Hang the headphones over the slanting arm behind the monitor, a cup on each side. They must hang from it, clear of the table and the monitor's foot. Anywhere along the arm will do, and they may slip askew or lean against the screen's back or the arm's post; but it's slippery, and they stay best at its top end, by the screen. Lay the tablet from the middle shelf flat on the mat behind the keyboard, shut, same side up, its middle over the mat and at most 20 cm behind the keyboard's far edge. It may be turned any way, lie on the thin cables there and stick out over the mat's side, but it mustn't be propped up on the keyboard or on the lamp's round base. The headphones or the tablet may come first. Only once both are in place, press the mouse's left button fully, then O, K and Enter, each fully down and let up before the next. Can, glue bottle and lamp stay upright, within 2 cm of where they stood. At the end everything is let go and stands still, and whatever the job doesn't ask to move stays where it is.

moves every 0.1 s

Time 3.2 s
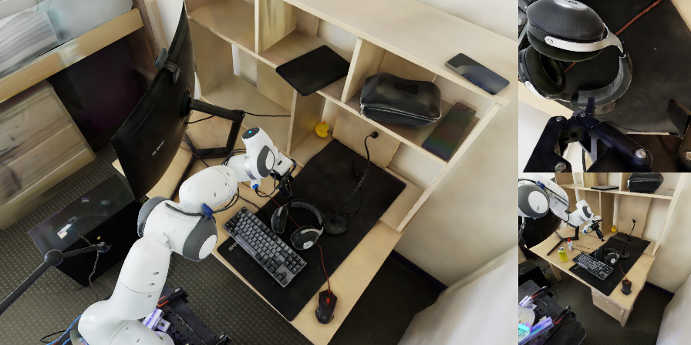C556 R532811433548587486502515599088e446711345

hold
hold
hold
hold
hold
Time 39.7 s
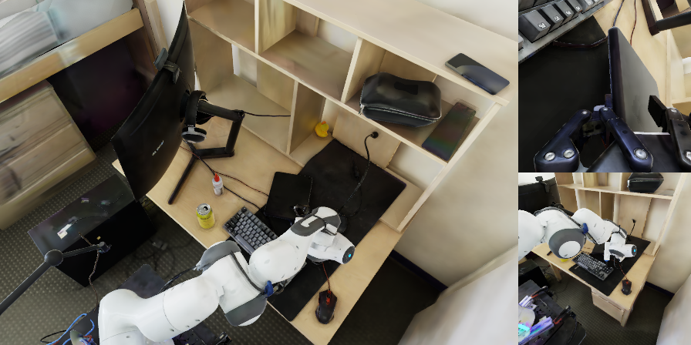C556 R529832419449550570516426565050e482730316

R506516485491500499500
R505515481491500499500
R504514479492499499500
R502512479492499499500
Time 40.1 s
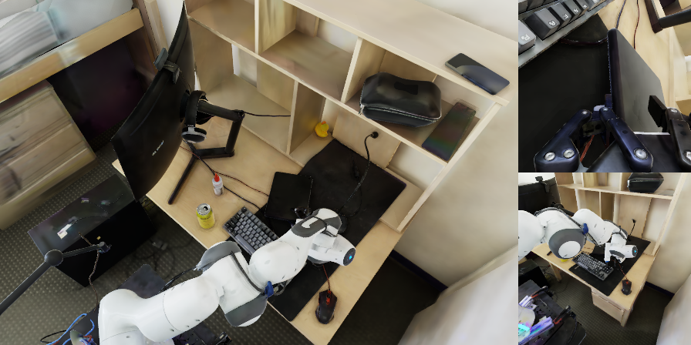C556 R530834416450551570516426566050e482731315

R501511481493499499500
R500509481493499499500
R499508480493498499500
R499507479493498499500
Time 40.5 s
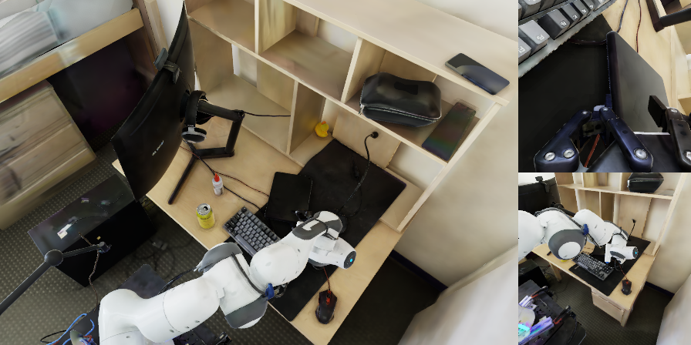C556 R531835414450551570517427566050e483731314

R498506478493498498500
R498506480493498498500
R497505483494497498500
R496506485494497498500
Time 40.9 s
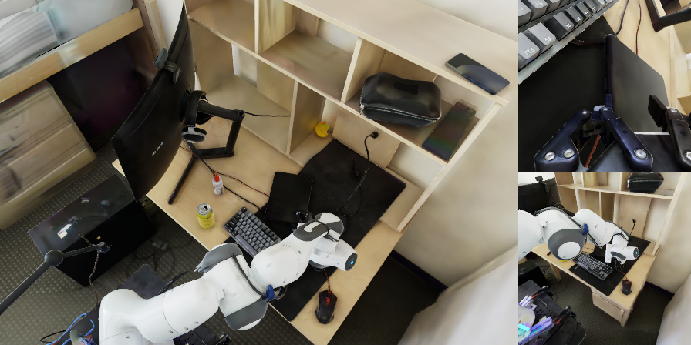C556 R531834413450551570518427566050e483730314

R495509485493497498500
R495511485493498498500
R495512485493498498500
R496511486493498498500
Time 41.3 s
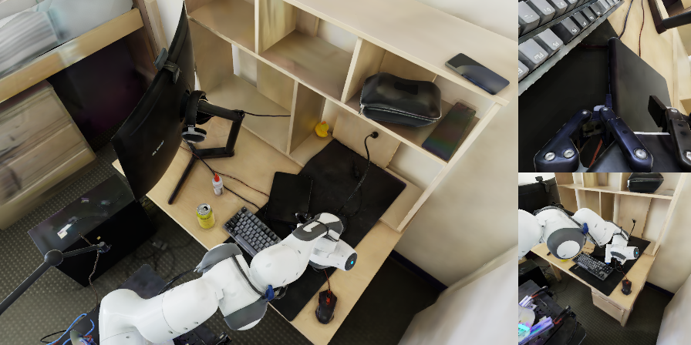C556 R530835411449553568516428568050e483729313

R499508491495499498500
R500505496496500499500
R501503500
R501502502
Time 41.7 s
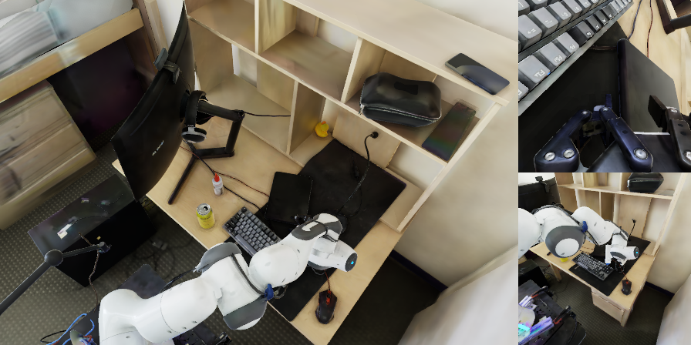C556 R530836408449555566514430570050e482728314

R501501503
R501501502
hold
hold
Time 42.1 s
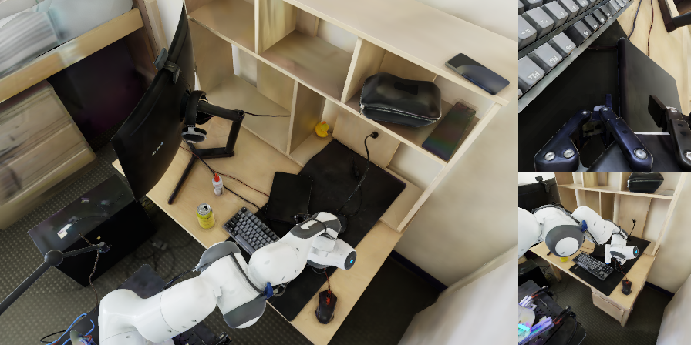C556 R530836409450556565515431571050e482728314

hold
hold
hold
R503477497
R505453493
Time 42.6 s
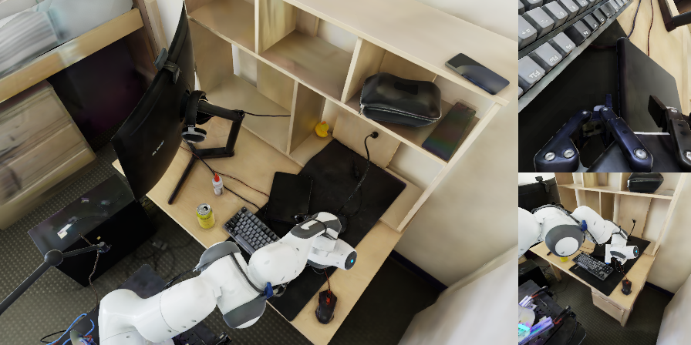C556 R531835409450557566515431571050e481726314

R507433487500499499500
R505420481500497499500
R505432469498492495494
R504451460497487491494
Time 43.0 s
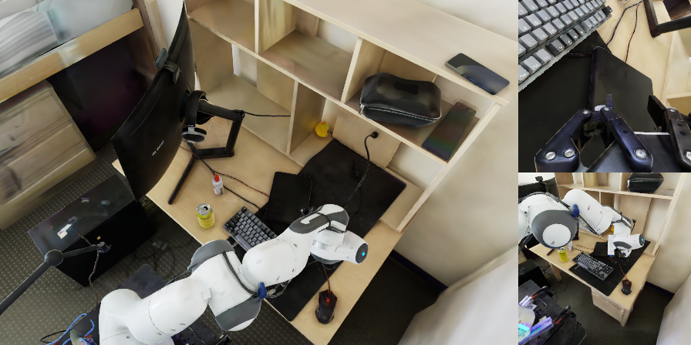C556 R536815405451560563509431572046e478716311

R500474467497489493495
R500493468497487492495
R501505467498484489495
R504510463497480487490
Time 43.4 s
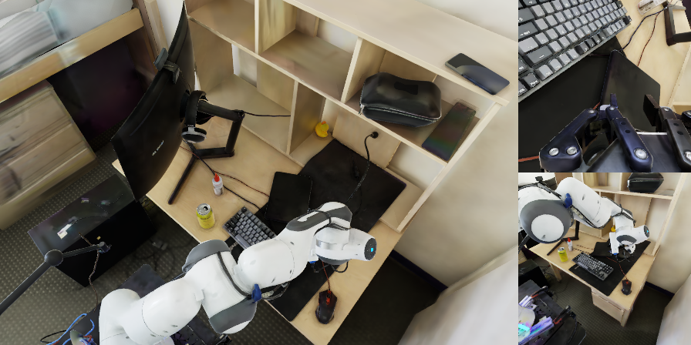C556 R538811395451569553493436576038e476711309

R508509461497479485495
R510506461497478485491
R512504463497478484495
R512503463497477484491
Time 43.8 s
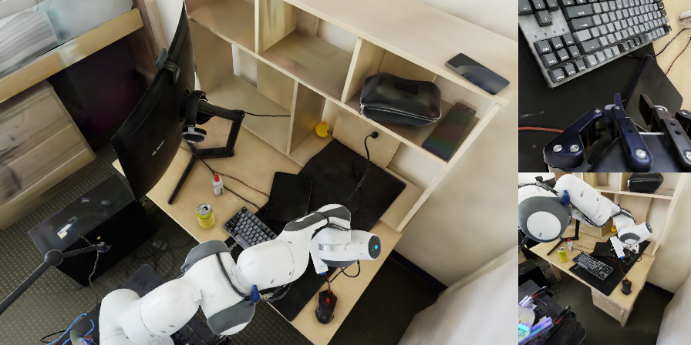C556 R542814382454579540469443576028e476710308

R512504464497477484495
R512505464496477484490
R512507464496478483495
R511508464496478483490
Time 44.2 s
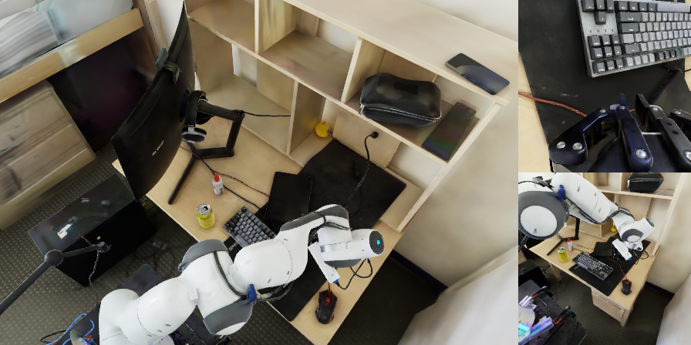C556 R547816371461588526445455570018e474708307

R510509463496478483495
R509508462496477483491
R508508462496477483500
R507508462496477483491
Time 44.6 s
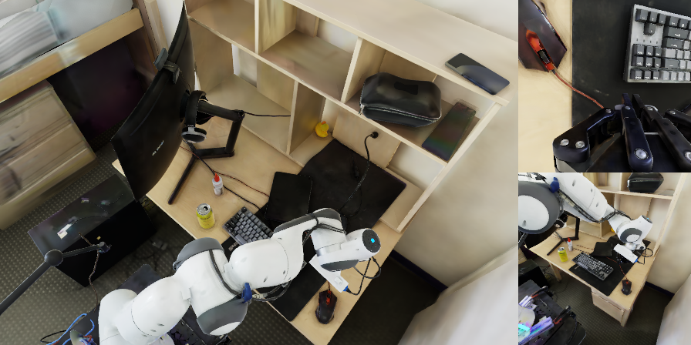C556 R553819360473595514426470560008e471704307

R507507462496477484495
R507512460495478484493
R507515462495479485500
R503514470497483489500
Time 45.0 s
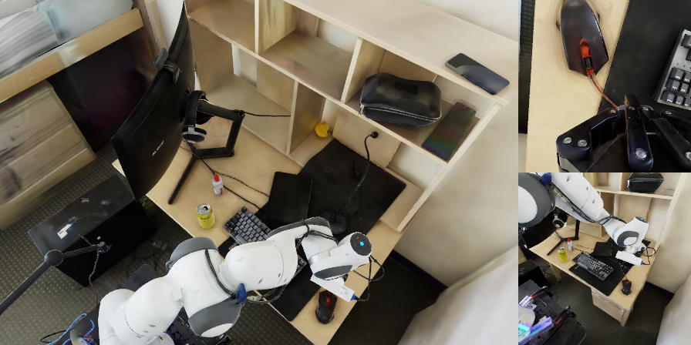C556 R557822348487599505412486546000e469700305

R500515476498486492500
R500514481498488494500
R501513483499489494500
R501512486499490495500
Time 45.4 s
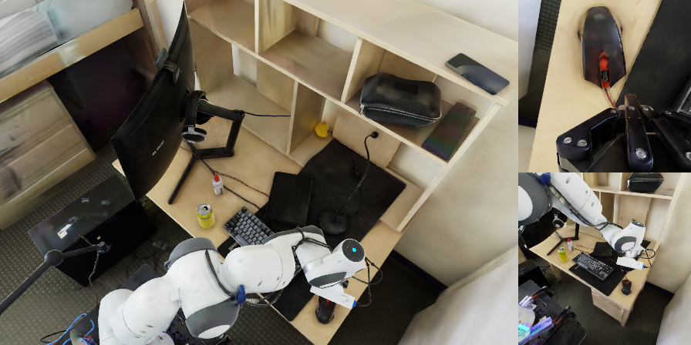C556 R559826342494600502408494538000e468699305

R500510489499491496500
R500508491500492497500
R500507492500493498500
R500507492500494498500
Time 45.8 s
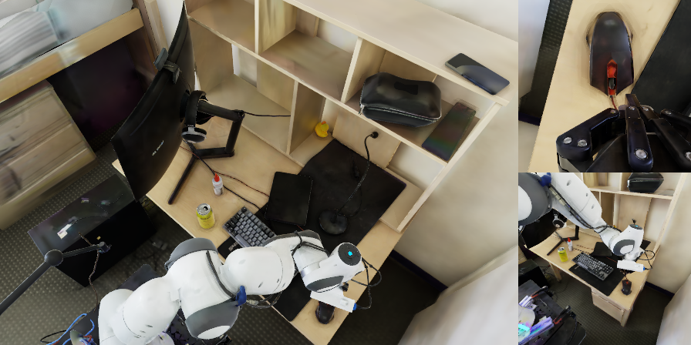C556 R560829339497600500406497534000e468699304

R501507492500494498500
R501508492500494498500
R500506495500494499500
R499505497500495499500
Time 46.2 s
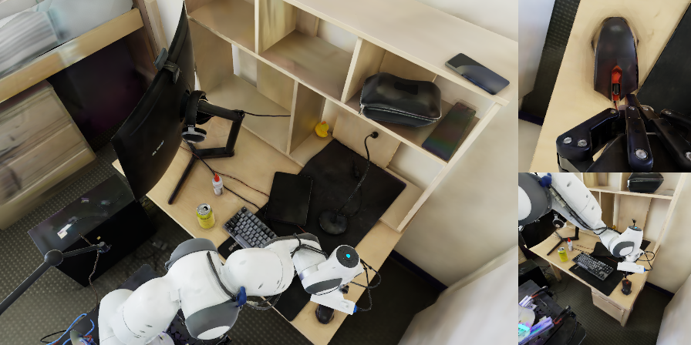C556 R560830338499600499405499532000e468699304

R499503499501496500500
R499503499501496500500
R499503499501496500500
R499503499501496500500
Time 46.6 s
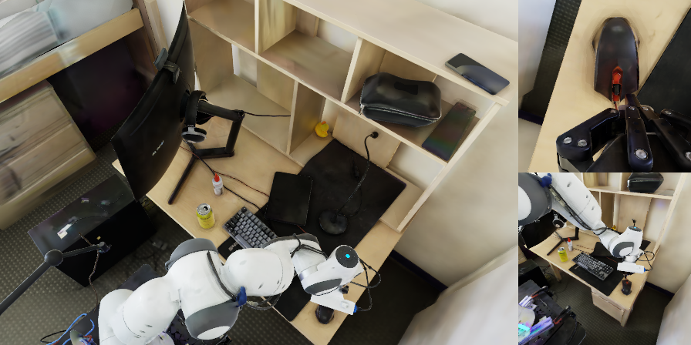C556 R560830337499600499405500531000e468699304

R499502500
hold
hold
R500500502
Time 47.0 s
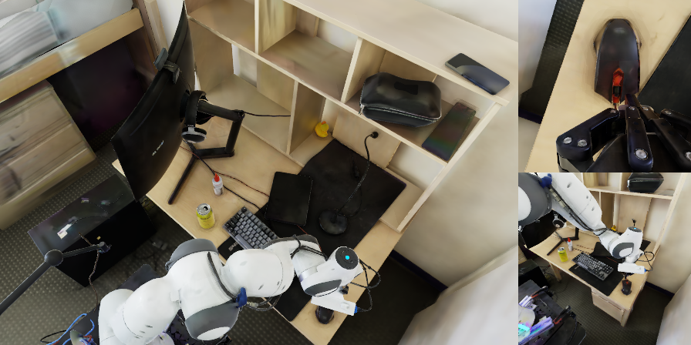C556 R560831337499600500404500528000e468699304

R500500502
hold
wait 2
R499504502
R499508503501499500500
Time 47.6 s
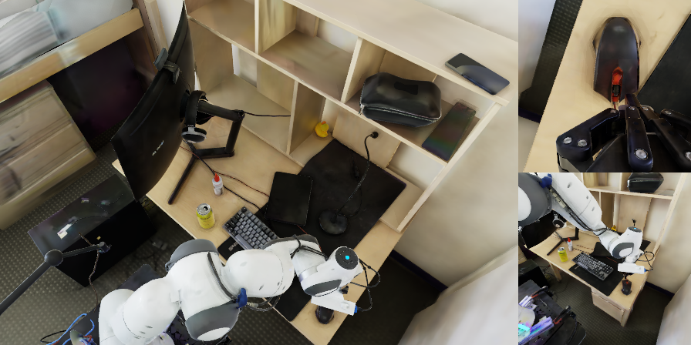C556 R560831337499600500404499528000e468699304

R499512503
R499516502
R501517501
R502517501
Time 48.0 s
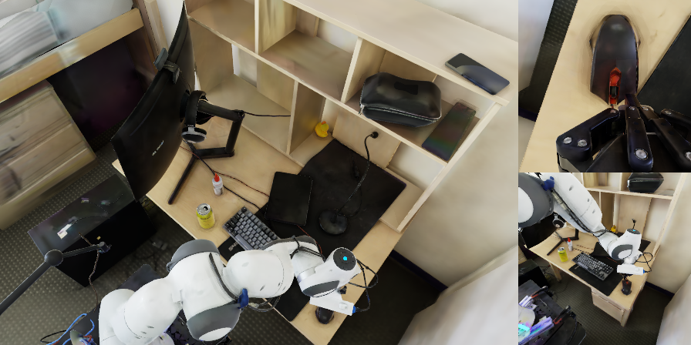C556 R559834338500600501404499527000e469700304

R502515501
R503514501
R503514501
R503514501
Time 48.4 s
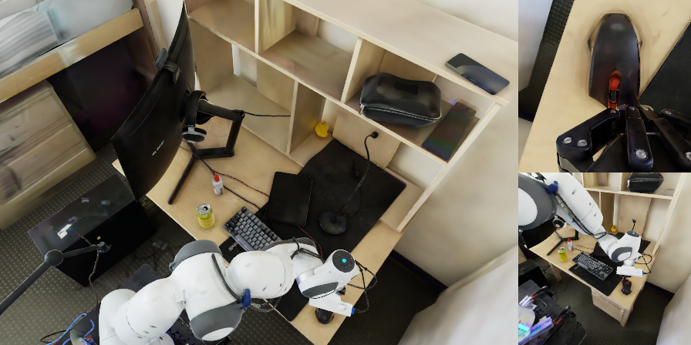C556 R559837338499600501404499527000e470701304

R503511501
R504508501
R504506501
R504506501
R504506501
R504506501
R504506501
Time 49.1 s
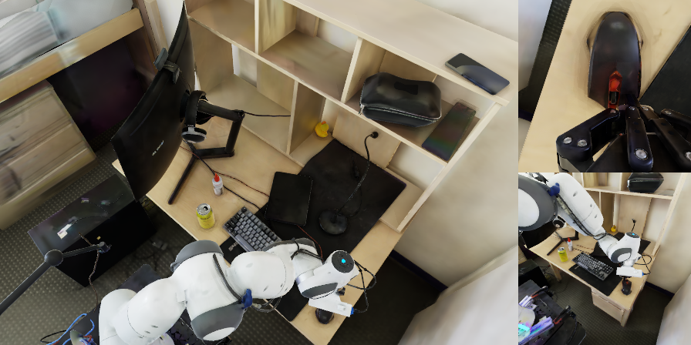C556 R559838338500600501404499527000e471702304

R504505500
R503505500
R502505499
R502504499
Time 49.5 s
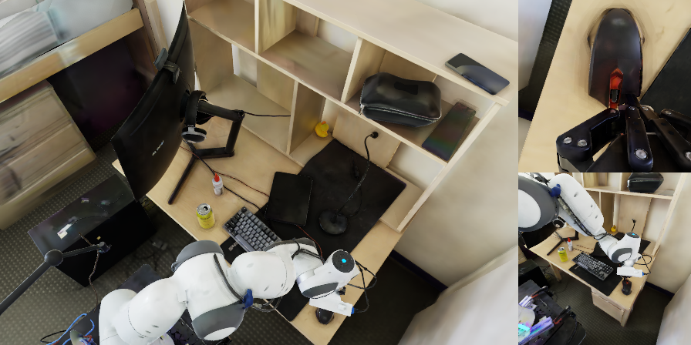C556 R559838338500600501404499527000e471702304

R501490498
R501477498
R492467505497502502500
R481459513494505504500
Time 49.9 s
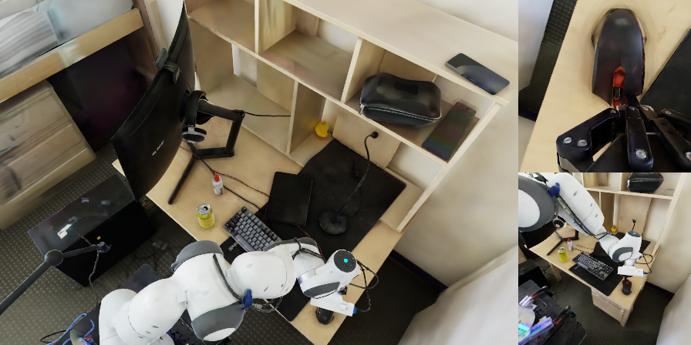C556 R560836338499600501404499528000e470701304

R468462522490509506500
R459469529487511507500
R457477530486512506500
R458483527485513506500
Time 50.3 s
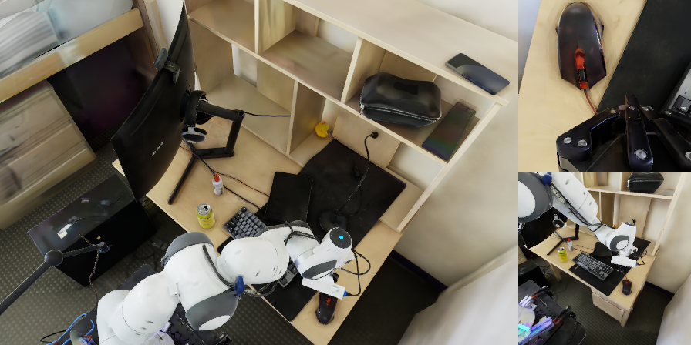C556 R550830348492599493407495536000e466698309

R460485524484514506500
R463484521484514506500
R465484522484514506500
R466486523484514506500
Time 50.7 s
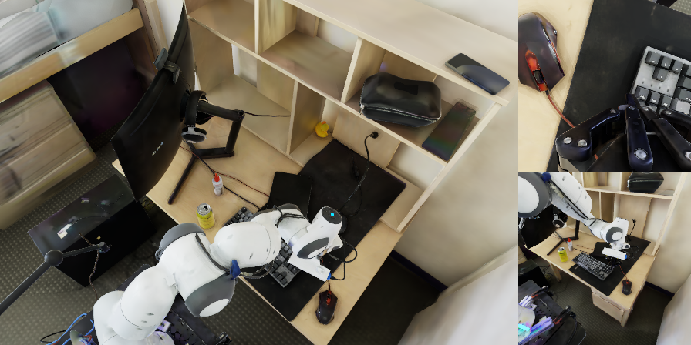C556 R537827356482597482412493547000e463699315

R468488523484514505500
R468490524484514505500
R467490526484514505500
R467490526484513505500
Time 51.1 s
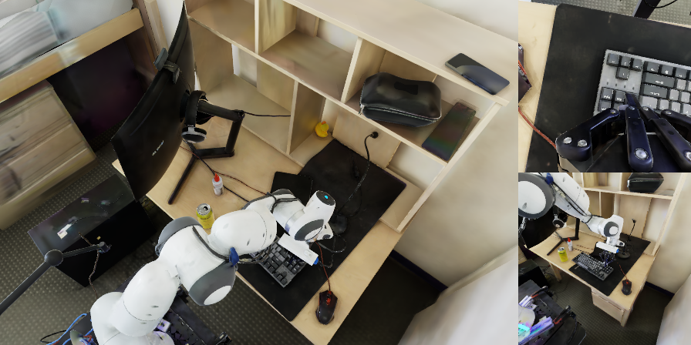C556 R526826364473592472419494558000e462702321

R466491529486513505500
R465493532487512505500
R465494532489512505500
R472494526491510503500
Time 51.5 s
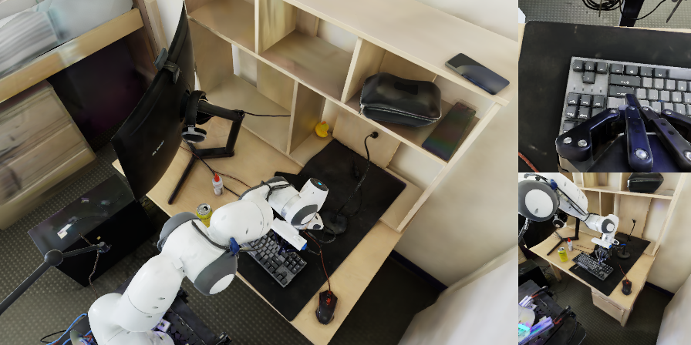C556 R516826372466587465424497565000e462706327

R476496523493507502500
R478497520495505501500
R479497518496504501500
R480496516497504500500
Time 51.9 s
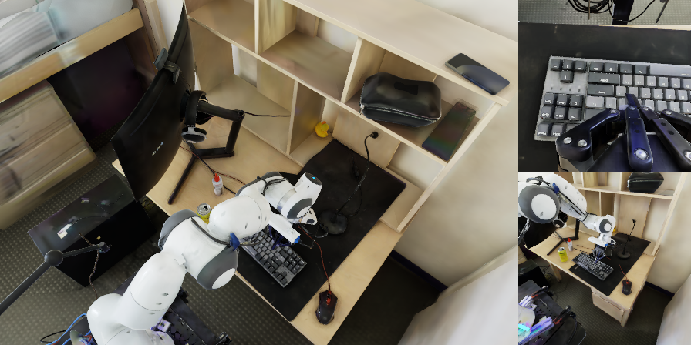C556 R511828378464586463426498567000e461709330

R482494514497504500500
R485493512497504500500
R487493510497504500500
R488494509497504500500
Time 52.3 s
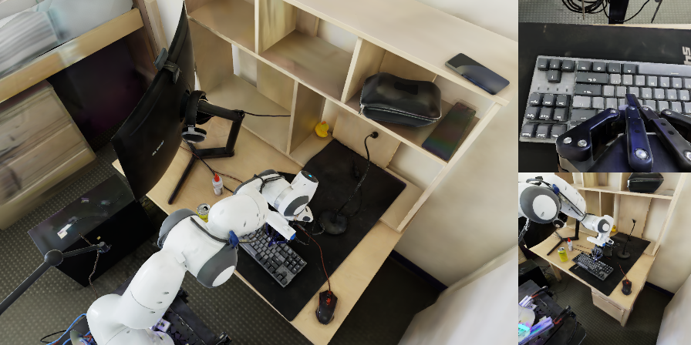C556 R508829380464586463426497567000e461709331

R487494509497503500500
R487494509497503499500
R488493509497503499500
R491492507497503499500
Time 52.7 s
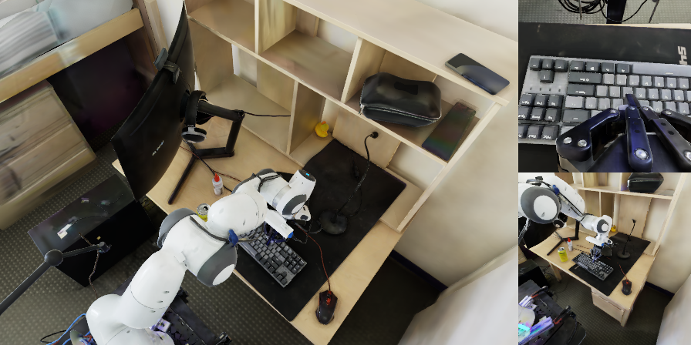C556 R506830382464585463426498567000e460710332

R493492505498503499500
R494492503498504499500
R495492503498504499500
R495492503498504499500
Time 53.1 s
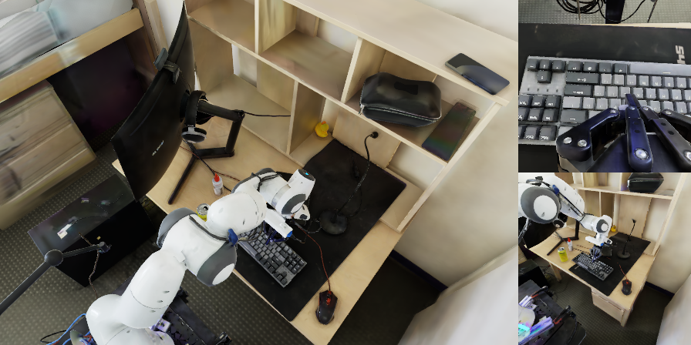C556 R505830383463585463427498568000e460710332

R495492502498502500500
R496492501
R497494499
R499496498
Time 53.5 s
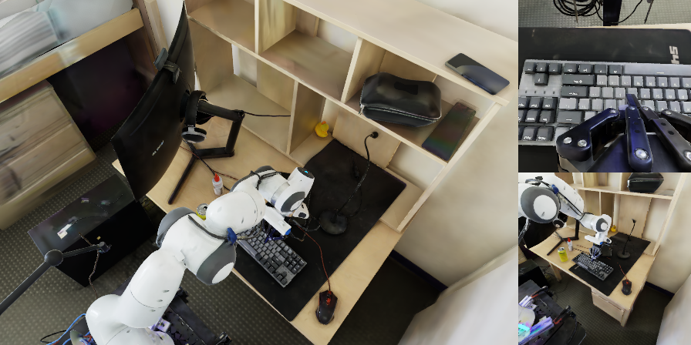C556 R504828384463585463428499569000e460710333

R500497497
R500498497
R500498498
hold
